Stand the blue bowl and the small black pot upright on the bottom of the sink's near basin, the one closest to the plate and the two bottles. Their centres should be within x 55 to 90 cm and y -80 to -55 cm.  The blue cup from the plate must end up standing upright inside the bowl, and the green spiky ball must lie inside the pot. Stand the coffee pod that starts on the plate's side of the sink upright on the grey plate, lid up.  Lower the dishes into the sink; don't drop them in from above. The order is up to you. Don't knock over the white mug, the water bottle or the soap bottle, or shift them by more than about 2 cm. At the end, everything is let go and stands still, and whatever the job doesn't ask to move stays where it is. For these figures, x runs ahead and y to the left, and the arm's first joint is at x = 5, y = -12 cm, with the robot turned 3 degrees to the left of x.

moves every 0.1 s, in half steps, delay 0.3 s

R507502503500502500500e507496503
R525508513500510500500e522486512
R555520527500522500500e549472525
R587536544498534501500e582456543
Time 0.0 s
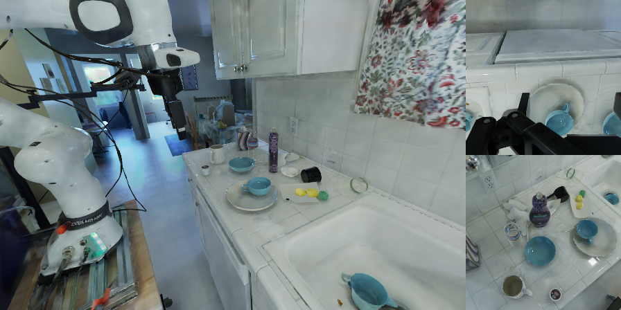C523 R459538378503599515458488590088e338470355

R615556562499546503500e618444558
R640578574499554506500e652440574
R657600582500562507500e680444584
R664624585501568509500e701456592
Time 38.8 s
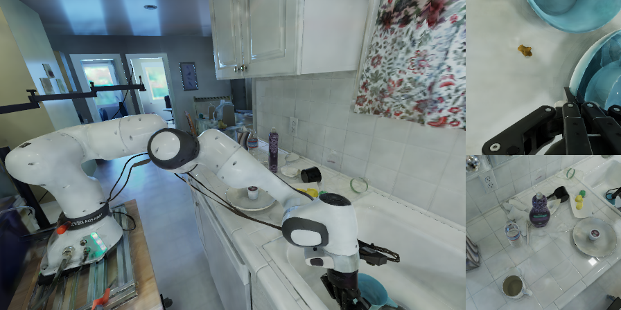C523 R566660328511597479546476415005e455548375

R491466513
R488432522
R483404530
R486378552507502500540
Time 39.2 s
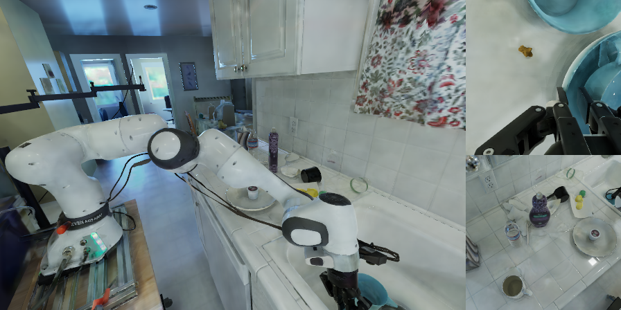C523 R566660328512597479547476415019e455547376

R486366571514504500540
R485368583522506500540
R483376589526506500540
R480394584528506499540
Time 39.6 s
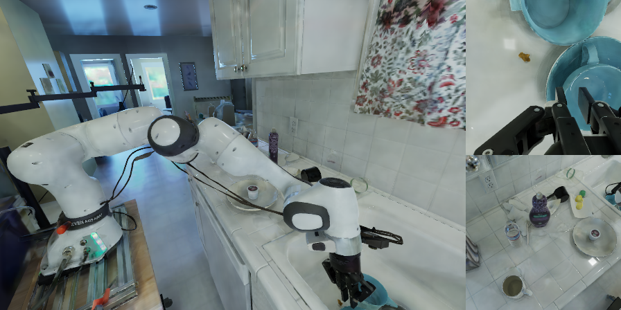C523 R569648332514597479546475415026e455540379

R479410578528506499538
R480414580529506498528
R485410583532506498519
R485416588532506498509
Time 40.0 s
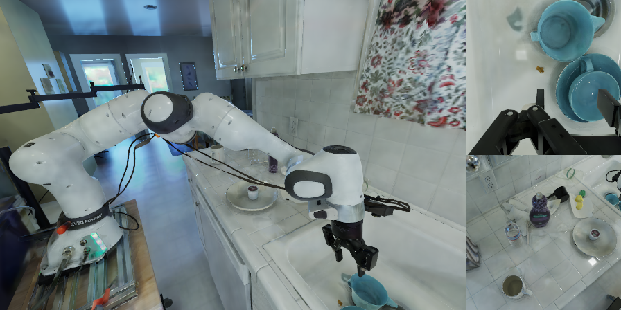C523 R572628344516598490543484411069e453525383

R485422588531506497500
R484440593529506498500
R481458597529508498500
R480472603531508499500
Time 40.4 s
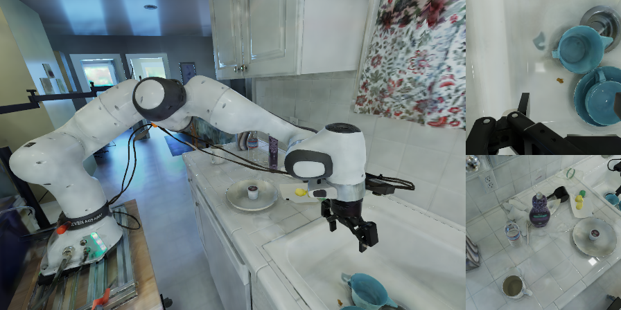C523 R574615355519598503540495408088e451516383

R480480603531510499500
R481482605529512501500
R483480603528512499500
R485480602526512500500
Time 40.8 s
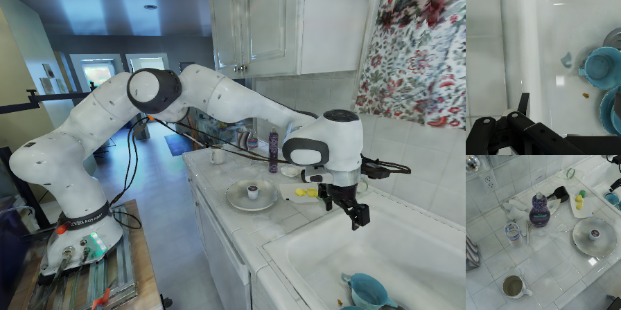C523 R575610367521597514539505408088e450512384

R486480601526512500500
R487480599523512499500
R487482599523512499500
R489482597521514499500
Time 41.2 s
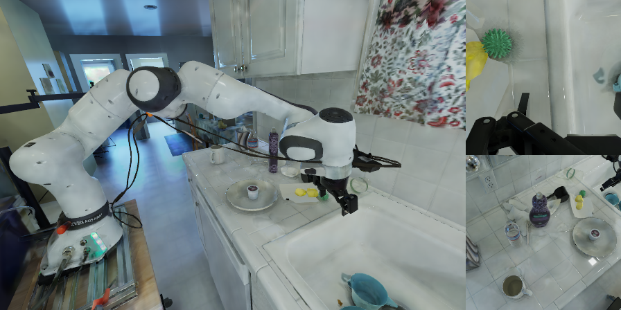C523 R576607384524593528536518409088e449510386

R490484596519514500500
R492484595518514498500
R492486595516512499500
R494486594516512499500
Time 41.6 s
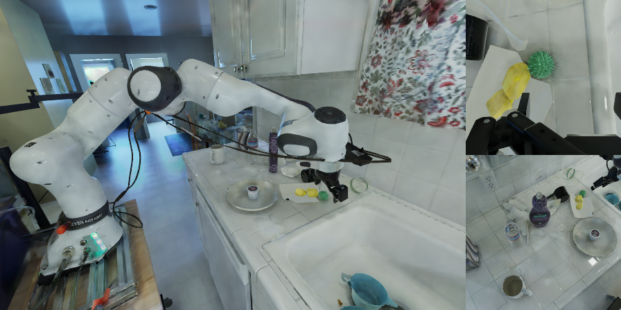C523 R577605399525589538534529410088e448509387

R495486593514512500500
R497486592513512501500
R499488588510512501500
R500490564507510500500
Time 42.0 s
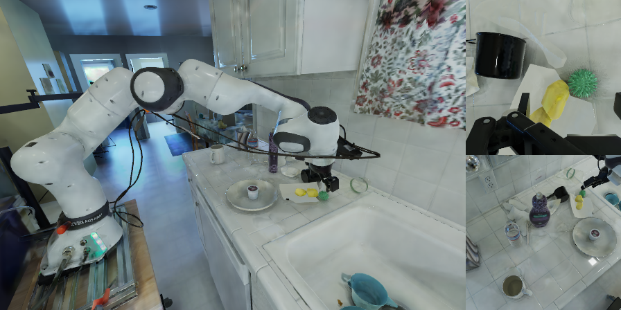C523 R578603412527585544533535412088e447509390

R504494554503510501500
R506498546501508502500
R506500543500508500500
R509504540498508501500
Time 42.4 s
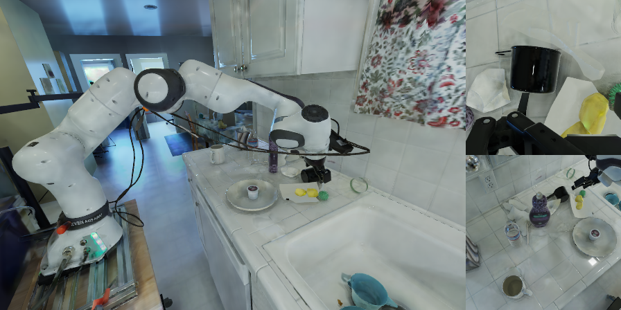C523 R578601425528583549531540414088e447509393

R507510529498508501500
R508512523497508499500
R509514518496508500500
R509514518496508500500
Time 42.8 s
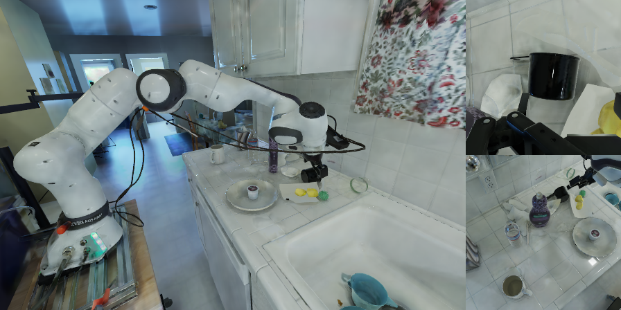C523 R578599431528582550531541414088e446509395

R510516520496508500500
R509516518496508500500
R510516515496508500500
R508514509496506500500
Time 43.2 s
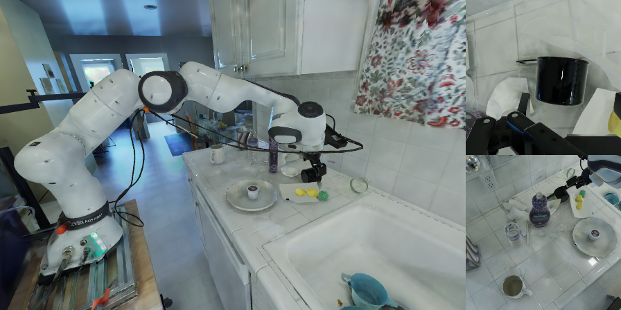C523 R578599434528582550531541414088e447510396

R507514503496506500500
R506512501496506500500
R504512500496506500500
R503512498496506500500
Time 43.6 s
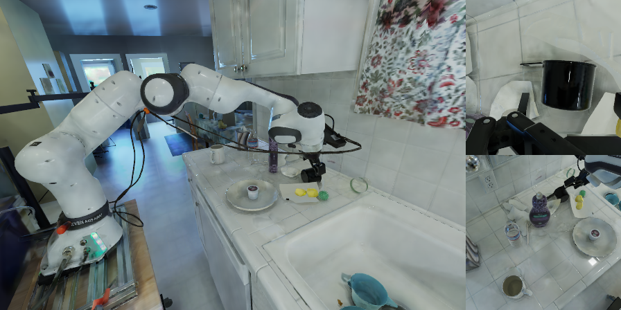C523 R579600436528582550531541414088e447512397

R503512498496506500500
R502512499496506500500
R501508502
R500504500
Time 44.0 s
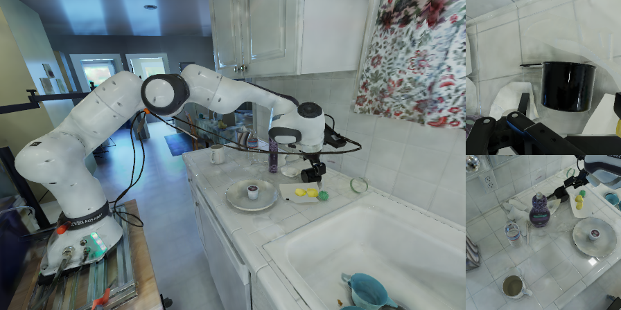C523 R579600436529582549530541414088e447512397

hold
hold
hold
hold
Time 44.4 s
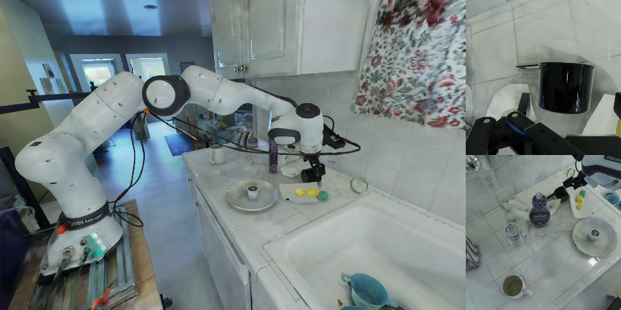C523 R580602437530583547528540413088e447513398

R504514507492502498500
R510528515483504496500
R516546525485504495500
R523560535489502498500
R528566532493500497500
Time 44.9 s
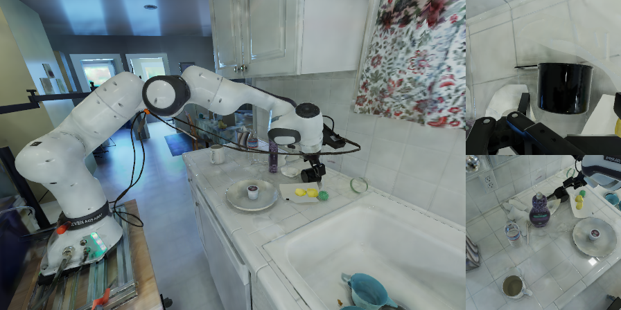C523 R580602436530584546528538412088e447513398

R532568524
R532556517
R530544517
R524526511
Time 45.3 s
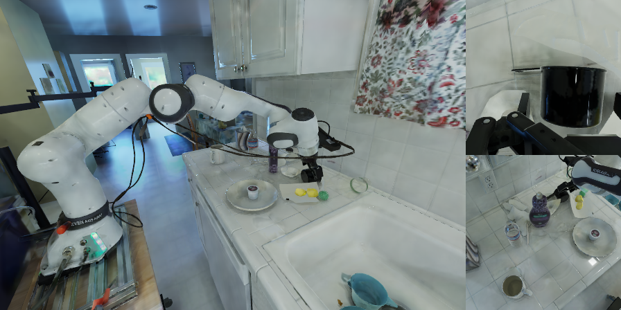C523 R581610441531585542527534410088e448520401

R520512506
R514504500e503534505
R512500497e502526506
R506498501501500502460
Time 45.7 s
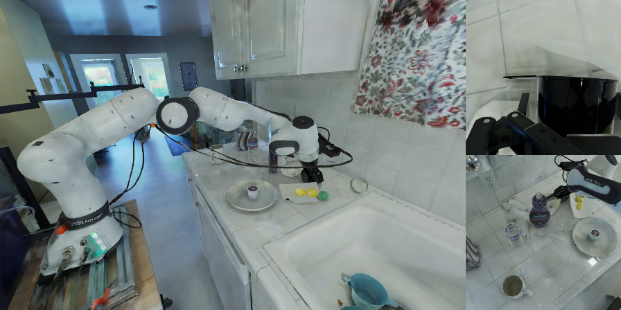C523 R584617444532586541527533410088e450529402

R499498510502498503460
R498498511504498502460
R499500506503498501460
R497502499501500502460
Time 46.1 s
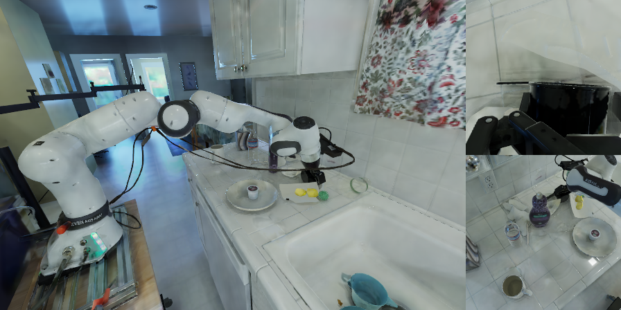C523 R585617443533586540527532409075e450531402

R498500497500500500460
R496484493500500500460
R496468490
R496438486503494501490
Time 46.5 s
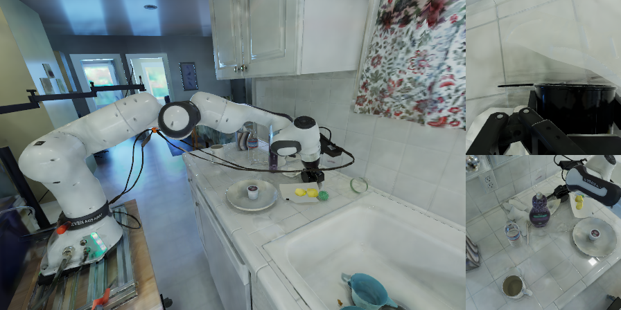C523 R585616444532586540527532409073e450532403

R491410482506488498490
R488386477514474496490e492418479
R482376469522462493490e494414461
R476382458525456491490
